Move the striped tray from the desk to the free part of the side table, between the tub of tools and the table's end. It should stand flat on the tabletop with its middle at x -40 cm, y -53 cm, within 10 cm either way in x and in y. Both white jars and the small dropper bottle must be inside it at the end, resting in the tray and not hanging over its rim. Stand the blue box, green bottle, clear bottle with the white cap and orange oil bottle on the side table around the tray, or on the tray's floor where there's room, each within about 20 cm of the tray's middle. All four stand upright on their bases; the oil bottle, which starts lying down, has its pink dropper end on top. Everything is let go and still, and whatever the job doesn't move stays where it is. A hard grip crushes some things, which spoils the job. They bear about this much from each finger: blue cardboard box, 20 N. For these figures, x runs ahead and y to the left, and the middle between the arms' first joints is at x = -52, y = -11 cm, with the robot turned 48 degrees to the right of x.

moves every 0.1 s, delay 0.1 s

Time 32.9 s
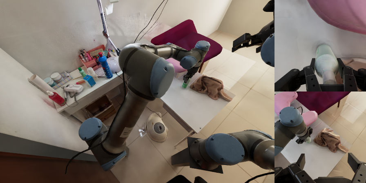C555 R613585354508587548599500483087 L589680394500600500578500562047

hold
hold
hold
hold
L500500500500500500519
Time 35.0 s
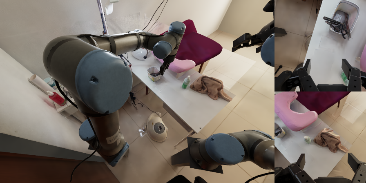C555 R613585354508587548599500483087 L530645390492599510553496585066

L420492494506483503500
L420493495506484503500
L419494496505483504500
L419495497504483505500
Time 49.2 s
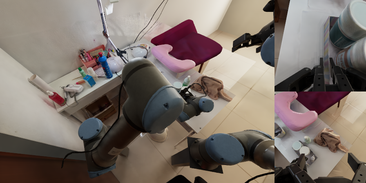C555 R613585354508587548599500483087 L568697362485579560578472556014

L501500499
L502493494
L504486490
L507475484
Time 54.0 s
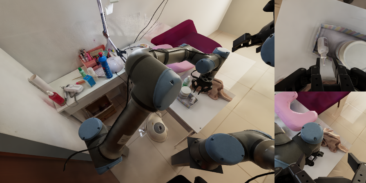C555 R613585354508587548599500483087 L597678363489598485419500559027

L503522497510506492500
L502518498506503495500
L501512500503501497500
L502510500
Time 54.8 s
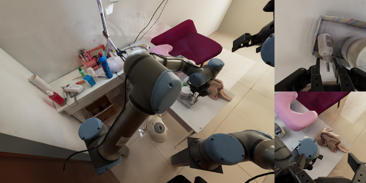C555 R613585354508587548599500483087 L598688362498600497423500563027

hold
hold
L501499500500500500473
L501499499500500500473
L501499499500500500473
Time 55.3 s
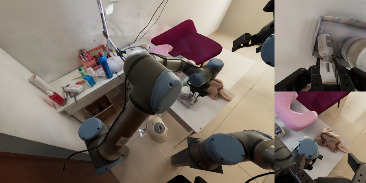C555 R613585354508587548599500483087 L598688362498600497423500563016

L500500499500500500485
L499499500502500498485
L498497499505500496485
L496493498509500493490
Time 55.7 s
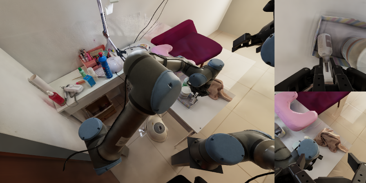C555 R613585354508587548599500483087 L598688362500600499423500563016

L494491497512500490490
L492489497516500486490
L491489496519500484490
L491490494521500483490
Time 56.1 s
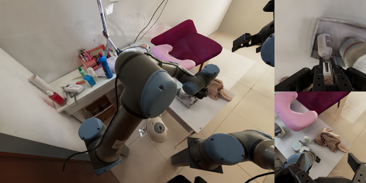C555 R613585354508587548599500483087 L595685361515597518423500564016

L490491493521500483490
L490493493520500483490
L489494493520500483490
L490496492520500484490
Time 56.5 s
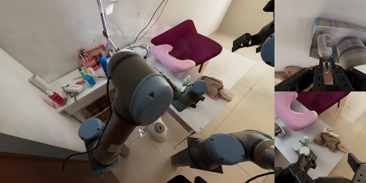C555 R613585354508587548599500483087 L592683358535584542423501564016

L490500491519500485490
L493501492515500488490
L494502494512500490490
L497503496507500494490
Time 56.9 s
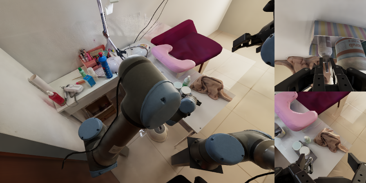C555 R613585354508587548599500483087 L589682356547568556423500564016

L498505498504500497490
L500504499
L499502499
hold
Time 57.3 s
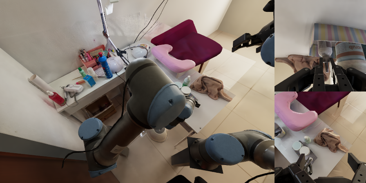C555 R613585354508587548599500483087 L588683355549563560423500564016

hold
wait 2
L500501500500500500540
L500501500500500500540
L500501500500500500540
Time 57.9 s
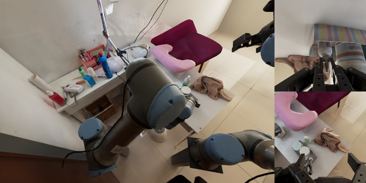C555 R613585354508587548599500483087 L588684355549563560423500564026

L500500500500500500540
L500500500500500500532
L500500500500500500519
L500500500500500500506
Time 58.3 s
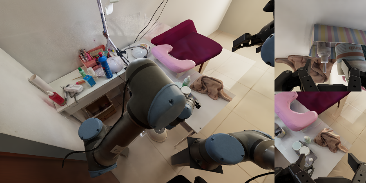C555 R613585354508587548599500483087 L588684355549563560423500564068

hold
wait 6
L497494496
L493488491
L483475484
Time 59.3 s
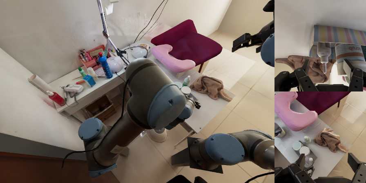C555 R613585354508587548599500483087 L587683354549564560423500564072

L476466481
L459465492498499501500
L448469506496499503500
L437477524494498505500
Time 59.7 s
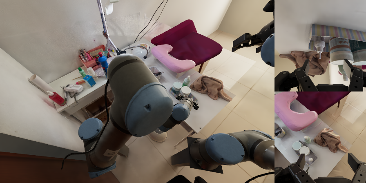C555 R613585354508587548599500483087 L577673349548565559423500563072

L435481531493499505500
L433485536493498505500
L433484536493498505500
L433484535493498506500
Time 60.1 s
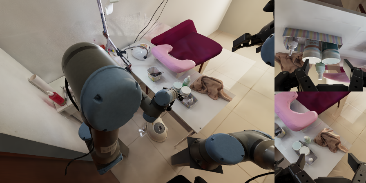C555 R613585354508587548599500483087 L553667360542573554421500562072

L433484535493498506500
L432485533493498505500
L431485532493498505500
L429486528492498505500
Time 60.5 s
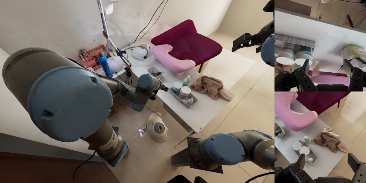C555 R613585354508587548599500483087 L528662372536581547420500560072

L429486526493498506500
L428486523493498505500
L427486522493499505500
L426487518492498505500
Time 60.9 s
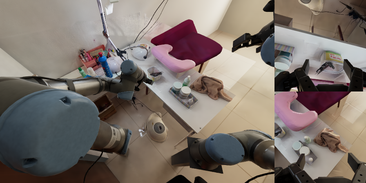C555 R613585354508587548599500483087 L502657381529587540419500558072

L425486516493498506500
L425487512493498506500
L424487511493498505500
L424488508492498505500
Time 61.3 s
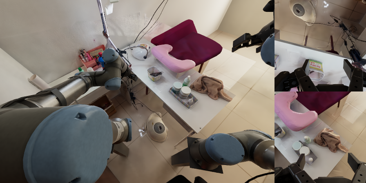C555 R613585354508587548599500483087 L472652387521593530417500556072

L423488506492498505500
L423489505493499505500
L423489506493498505500
L423490508493498505500
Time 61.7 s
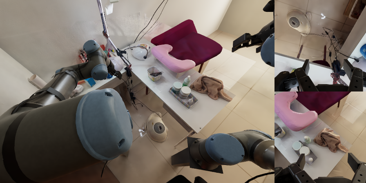C555 R613585354508587548599500483087 L444649389515597522416501554072

L423491509492498506500
L424493512492498506500
L425493515492498505500
L426496522492498505500
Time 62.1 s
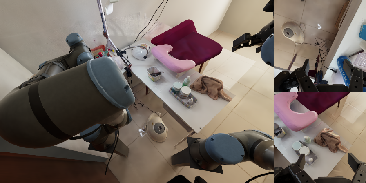C555 R613585354508587548599500483087 L417646393507599512415500552072

L427498526492498505500
L431508530492498505500
L434515530492498505500
L448525526495499503500
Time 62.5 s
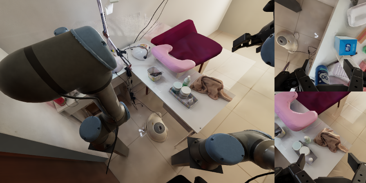C555 R613585354508587548599500483087 L392648403501600502413500550072

L459528521
L476525513
L484519509
L494509504
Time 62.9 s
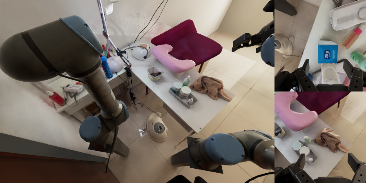C555 R613585354508587548599500483087 L381657408500600500413500550072

L497504501
hold
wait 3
L499507501
L499515501
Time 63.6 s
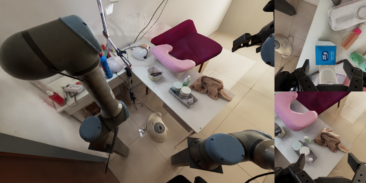C555 R613585354508587548599500483087 L380658409500600500413500550072

L498528502
L499535501
L499532501
L500524500
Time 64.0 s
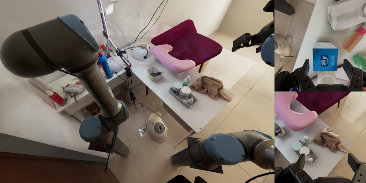C555 R613585354508587548599500483087 L379668409500600500413500550072

L500517500
L501515499
L501509499
L501504500
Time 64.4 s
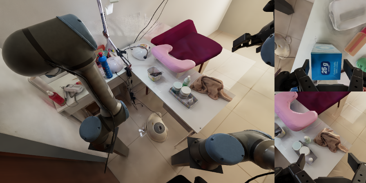C555 R613585354508587548599500483087 L379674409500600500413500550072

hold
hold
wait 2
L500500500500500500484
L500500500500500500484
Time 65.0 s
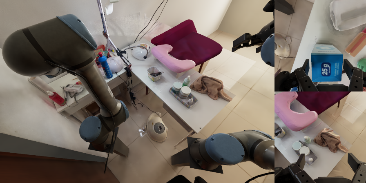C555 R613585354508587548599500483087 L379674409500600500413500550071

L500500500500500500484
hold
hold
hold
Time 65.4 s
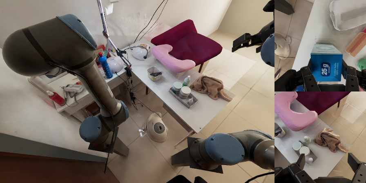C555 R613585354508587548599500483087 L379674409500600500413500550055

L499492499
L499483498
L497469497
L496461496
L496465496
